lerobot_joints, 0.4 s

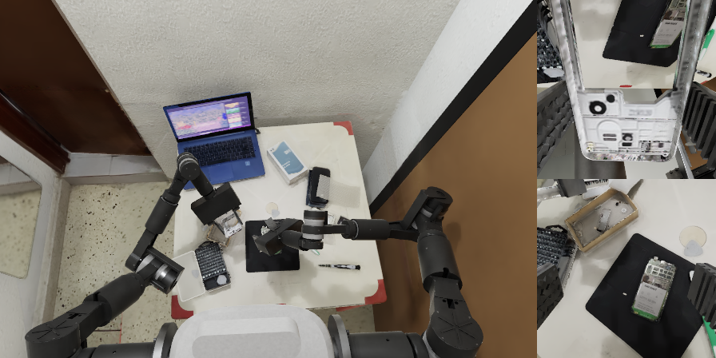R joints -35 75 15 -117 39 82 59, 373 -39 180, 36 43 -83, 56 -81 -18, 80. L joints -119 -103 122 -87 -55 120 -83, 404 80 165, -52 -42 -74, 42 -88 21, 62. Camera 60 -32 1358, 39 -2 -92, -4 -100 0
{"right_j1.pos": -34.6, "right_j2.pos": 74.5, "right_j3.pos": 15.4, "right_j4.pos": -116.9, "right_j5.pos": 39.0, "right_j6.pos": 82.2, "right_j7.pos": 58.5, "right_grip.pos": 100, "left_j1.pos": -119.2, "left_j2.pos": -103.2, "left_j3.pos": 122.1, "left_j4.pos": -87.3, "left_j5.pos": -54.7, "left_j6.pos": 119.9, "left_j7.pos": -82.5, "left_grip.pos": 78}

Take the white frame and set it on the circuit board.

{"right_j1.pos": -27.2, "right_j2.pos": 75.0, "right_j3.pos": 6.4, "right_j4.pos": -116.9, "right_j5.pos": 32.9, "right_j6.pos": 69.0, "right_j7.pos": 62.2, "right_grip.pos": 100, "left_j1.pos": -120.1, "left_j2.pos": -99.9, "left_j3.pos": 112.7, "left_j4.pos": -85.6, "left_j5.pos": -68.1, "left_j6.pos": 119.2, "left_j7.pos": -91.1, "left_grip.pos": 64}
